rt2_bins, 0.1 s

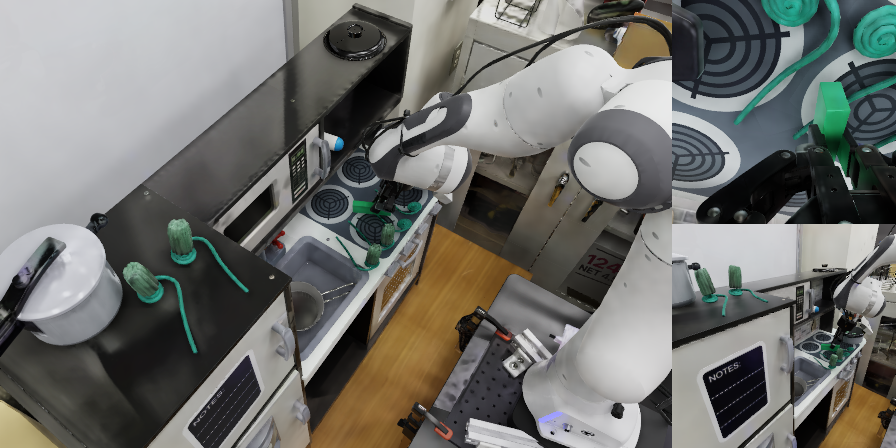R 519 -164 32, 33 13 -93, -38 92 0, 15. Camera 215 506 964, 31 -50 -81, -85 -53 0

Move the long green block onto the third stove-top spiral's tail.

0 128 128 128 128 128 128 255
